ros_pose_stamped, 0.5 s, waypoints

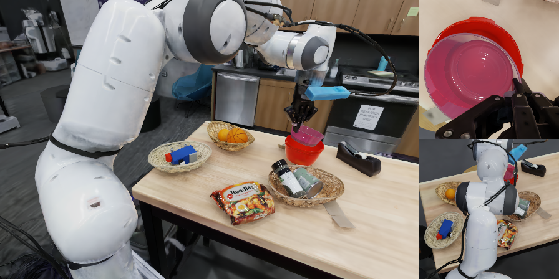R 662 -193 144, -3 1 -100, -77 63 3, 3. Camera -109 -322 497, 73 48 -49, 56 -83 2
pose: {position: {x: 0.6620, y: -0.1928, z: 0.1439}, orientation: {x: 0.428, y: -0.904, z: -0.011, w: 0.010}}
gripper: {position: 0.0035}

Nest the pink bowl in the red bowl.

pose: {position: {x: 0.6592, y: -0.1923, z: 0.1399}, orientation: {x: 0.427, y: -0.904, z: -0.006, w: 0.007}}
gripper: {position: 0.0000}
